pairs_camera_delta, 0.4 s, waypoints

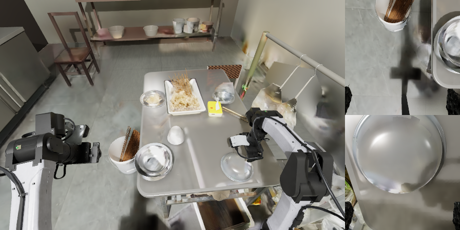R 366 183 796, 1 71 71, 1 -71 71, 94. L -316 147 593, 0 29 96, 100 -7 3, 94. Camera 838, -2 -69 -72

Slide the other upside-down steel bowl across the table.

R: position x=+61 y=+23 z=+42 rotation rx=+0.4 ry=-2.7 rz=-2.8 grip=+1 | L: position x=+0 y=+0 z=+0
